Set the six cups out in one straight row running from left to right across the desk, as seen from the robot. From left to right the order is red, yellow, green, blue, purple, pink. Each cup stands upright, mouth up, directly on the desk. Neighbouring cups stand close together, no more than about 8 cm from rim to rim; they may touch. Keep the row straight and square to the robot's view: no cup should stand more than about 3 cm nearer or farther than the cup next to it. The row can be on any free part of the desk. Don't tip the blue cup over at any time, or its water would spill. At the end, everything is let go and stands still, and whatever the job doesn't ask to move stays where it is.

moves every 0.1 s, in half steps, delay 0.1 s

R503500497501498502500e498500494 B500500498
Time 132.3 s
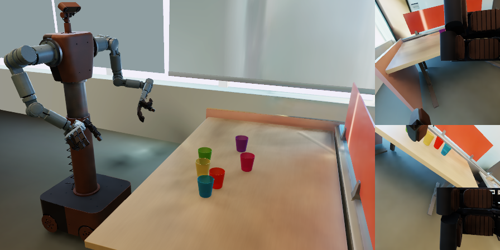C520 R378668639571571497514490598145e291636684 L431688836589546497491511401147e364641883 E500537

R515496485500492506500e494496476 L496502500
R527492471498482512500e487492453 L496502500
R533486464496474517500e478486433
R535480465492468523500e470478419
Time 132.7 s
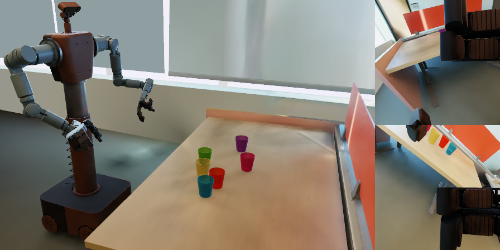C520 R381668637565576503506491599145e288635677 L431688836588547497491511401146e364641883 E500537

R536476472488460529500e464468409
R526470480486454534500e457456403
R512468493481450538500e450446402
R498468505475448539500e447436410
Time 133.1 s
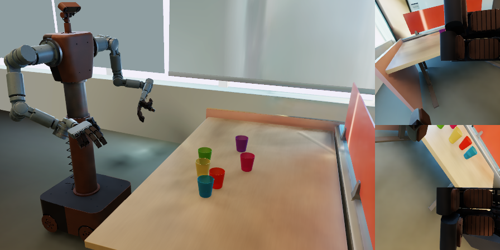C520 R387664633542590514475497597145e280627659 L431688836589546497491511401146e364641883 E500537

R481470517471448540500e446430419
R464474524471448540500e445426428
R453478528472452536500e448426439
R449482528472458531500e454432454
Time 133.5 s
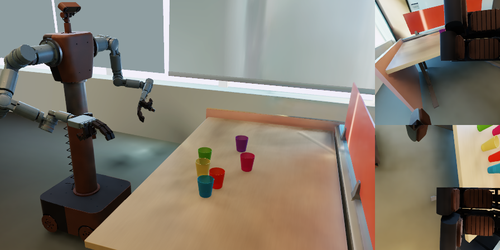C520 R382660639508600505440501580145e269614643 L431688836589546497491511401146e364641883 E500537

R452484525477466527500e462442466
R462486518484474520500e471454478
R479490511491484510500e484472487
R492492501494494502500e493488494
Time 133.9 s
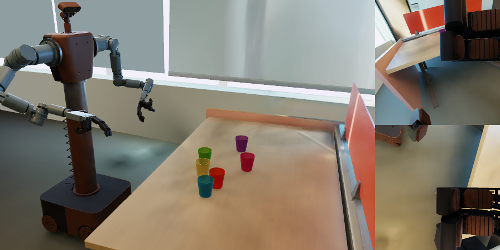C520 R372659644491599491423499564144e262603637 L431688836589546497491511401146e364641883 E500537

R499494498
R504494498
R504494498
R502496499
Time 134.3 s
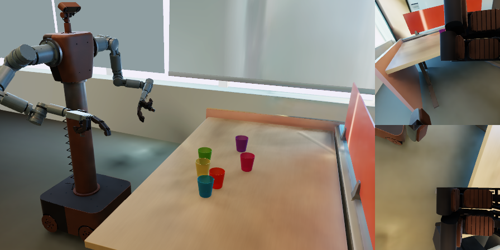C520 R372658644490599489422499563144e261602636 L432688836589546497491511401146e364641883 E500537

R502496499
R502496499
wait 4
B505501500
B510502500
B514502500
B518503500
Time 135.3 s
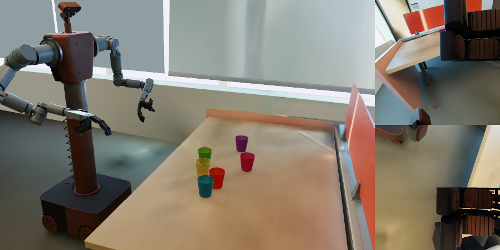C520 R372658644490599489422499562144e261602636 L432688836589546497491511401146e364641883 E500537

B518504500
B519504500
B519504500
B519504500
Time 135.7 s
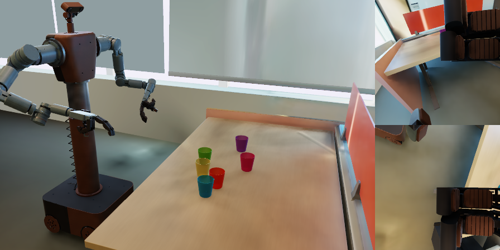C520 R377658643490599489422499562144e266601635 L437688834589546497491511401146e369641882 E500537

B519504500
B519504500
B519504500
B519504500
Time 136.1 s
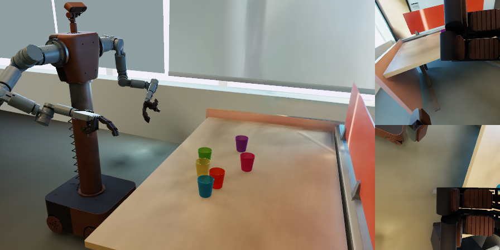C520 R382658642490599489422499562144e271601633 L442688833589546497491511401146e374641881 E500537

B519504500
B519504500
B519504500
B519504500
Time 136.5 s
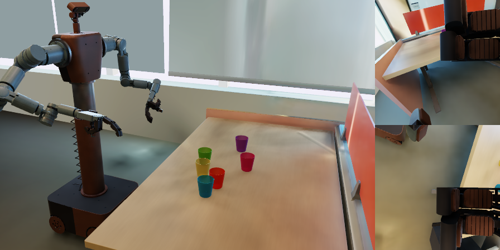C520 R387658641490599489422499562144e276601632 L447688832589546497491511401146e379641880 E500537

B518504500
B518504500
B518504500
B519504500
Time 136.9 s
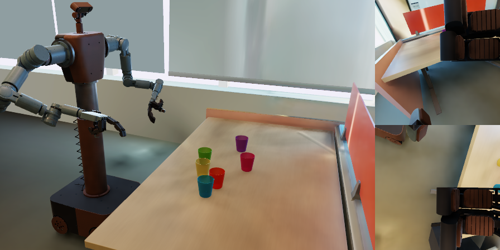C520 R392658640490599489422499562144e281601631 L452688831589546497491511401146e384641879 E500537

B519504500
B519504500
B519504500
B519504500
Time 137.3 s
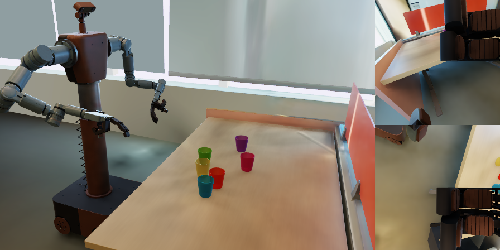C520 R397658638490599489422499562144e286601630 L457688830589546497491511401146e389641878 E500537

B519504500
B519504500
B519504500
B519504500
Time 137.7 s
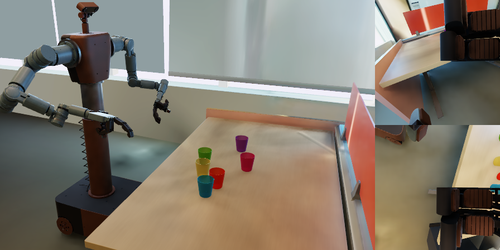C520 R402658637490599489422499562144e291601629 L462688829589546497491511401146e394641876 E500537

B519504500
B519504500
B519504500
B518504500
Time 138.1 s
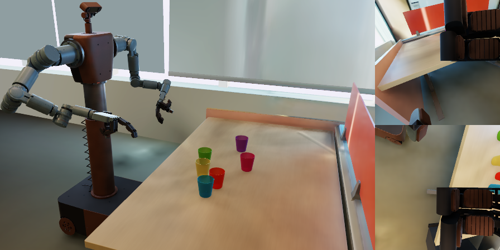C520 R407658636490599489422499562144e296601628 L467688828589546497491511401146e399641875 E500537

B518504500
B518504500
B519504500
B519504500
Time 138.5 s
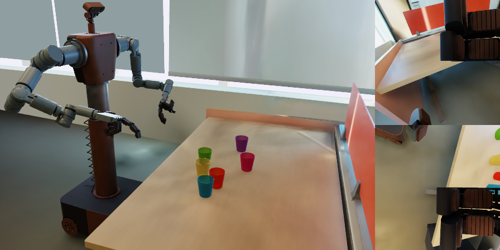C520 R412658635490599489422499562144e301601627 L471688827589546497491511401146e404641874 E500537

B519504500
B519504500
B519504500
B519504500
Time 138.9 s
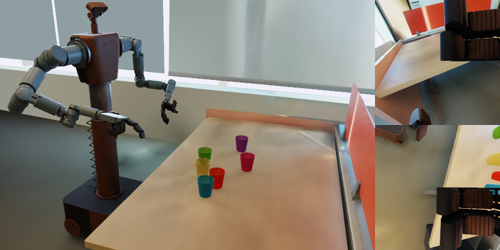C520 R416658634490599489422499562144e305601626 L476688826589546497491511401146e408641873 E500537

B519504500
B519504500
B519504500
B519504500
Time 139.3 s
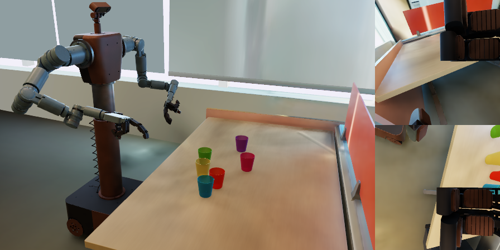C520 R422658633490599489422499562144e311601625 L481688824589546497491511401146e414641872 E500537

B519504500
B519504500
B519504500
B518504500
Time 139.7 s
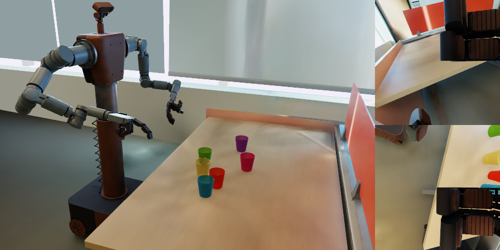C520 R426658632490599489422499562144e315601624 L485688824589546497491511401146e418641871 E500537

B518504500
B518504500
B519504500
B519504500
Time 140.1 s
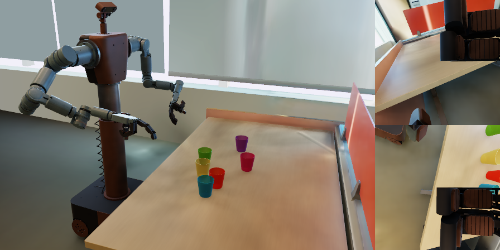C520 R431658631490599489422499562144e320601623 L491688822589546497491511401146e423641870 E500537

B519504500
B519504500
B519504500
B519504500
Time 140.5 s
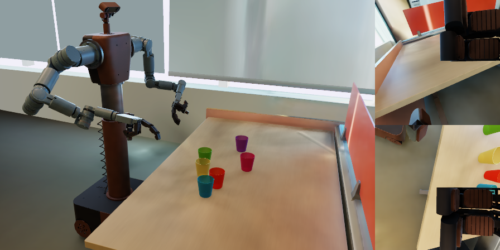C520 R436658630490599489422499562144e325601622 L495688821589546497491511401146e428641869 E500537

B519504500
B519504500
B519504500
B519504500
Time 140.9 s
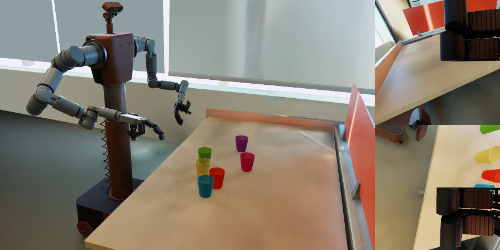C520 R441658629490599489422499562144e330601620 L501688820589546497491511401146e433641868 E500537

B519504500
B519504500
B519504500
B519504500
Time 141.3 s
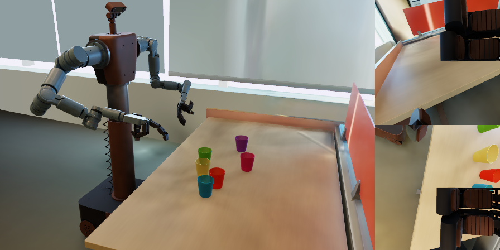C520 R446658627490599489422499562144e335601619 L506688819589546497491511401146e438641867 E500537

B518504500
B518504500
B518504500
B519504500
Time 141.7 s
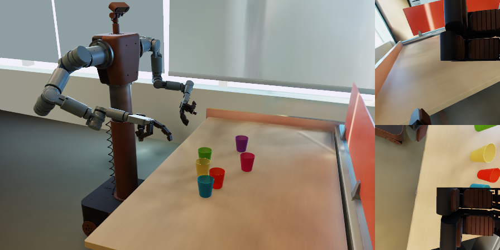C520 R451658626490599489422499562144e340601618 L510688818589546497491511401146e443641865 E500537

B519504500
B519504500
B519504500
B519504500
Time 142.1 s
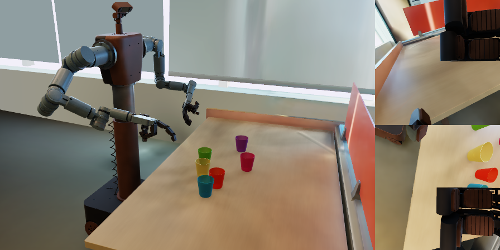C520 R456658625490599489422499562144e345601617 L515688817589546497491511401146e448641864 E500537

B519504500
B519504500
B519504500
B519504500
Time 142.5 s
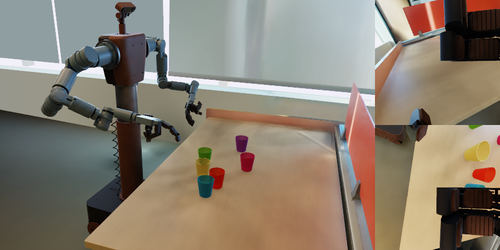C520 R461658624490599489422499562144e350601616 L520688816589546497491511401146e453641863 E500537

B519504500
B519504500
B518504500
B518504500
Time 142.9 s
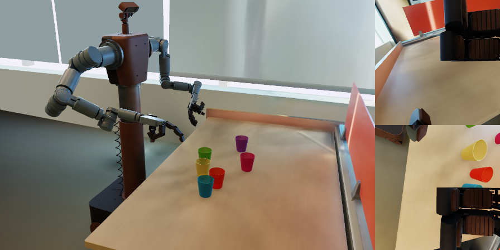C520 R466658623490599489422499562144e355601615 L525688815589546497491511401146e458641862 E500537

B518504500
B519504500
B519504500
B519504500
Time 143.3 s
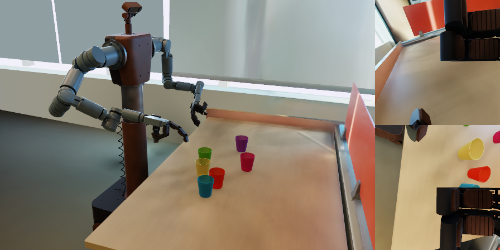C520 R470658622490599489422499562144e359601614 L529688814589546497491511401146e462641861 E500537

B519504500
B519504500
B519504500
B519504500
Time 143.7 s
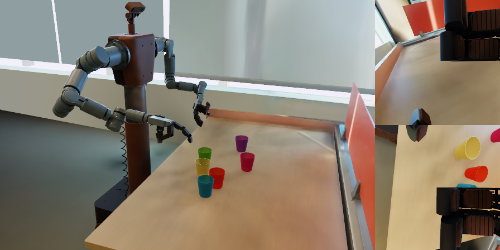C520 R475658621490599489422499562144e364601613 L534688813589546497491511401146e467641860 E500537

B519504500
B519504500
B519504500
B519504500
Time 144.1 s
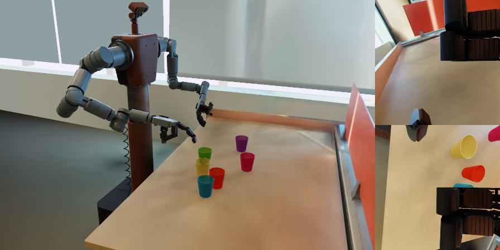C520 R480658620490599489422499562144e369601612 L540688811589546497491511401146e472641859 E500537

B519504500
B519504500
B518504500
B518504500
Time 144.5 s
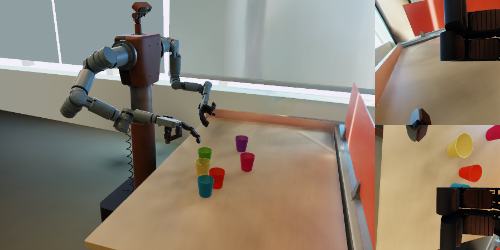C520 R485658619490599489422499562144e374601611 L544688810589546497491511401146e477641858 E500537

B518504500
B519504500
B519504500
B519504500
